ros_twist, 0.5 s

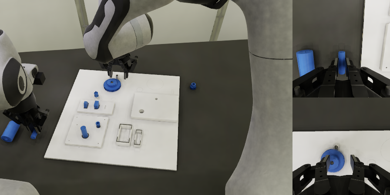R 559 -5 57, 11 4 -99, -26 -96 -6, 42. L 378 264 41, 0 -1 -100, -26 -97 1, 14. Camera -151 5 702, 67 -10 -74, -15 -99 0

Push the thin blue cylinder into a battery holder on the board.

right_twist: {linear: {x: -0.024, y: -0.146, z: 0.008}, angular: {x: -0.02, y: 0.06, z: -0.01}}
right_gripper: {position: 0.042}
left_twist: {linear: {x: -0.013, y: -0.046, z: 0.112}, angular: {x: 0.00, y: 0.01, z: 0.00}}
left_gripper: {position: 0.000}
